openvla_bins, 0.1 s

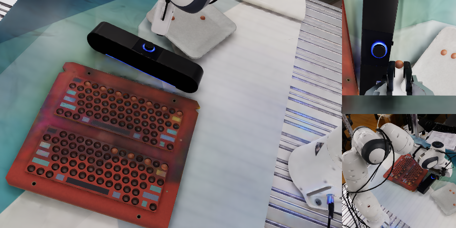R -23 -217 842, -20 48 86, 22 -83 51, 14. Camera 733, 18 -47 -87

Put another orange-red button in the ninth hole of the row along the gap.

123 137 122 126 134 139 31
